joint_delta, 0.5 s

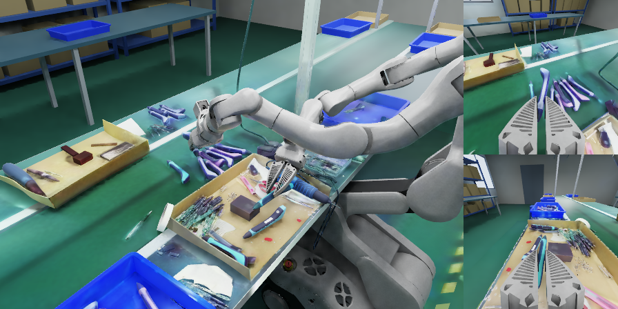R joints -27 -3 -87 -60 44 -8 34, 431 368 73, -8 88 -47, 100 9 0, 17. L joints 45 31 0 -67 15 49 -61, 741 385 131, 64 -30 -71, -42 -91 0, 18. Camera -33 1182 792, 52 -67 -53, -79 -61 0

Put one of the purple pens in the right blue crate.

R472543488601479559524483 L500500500500500500500482
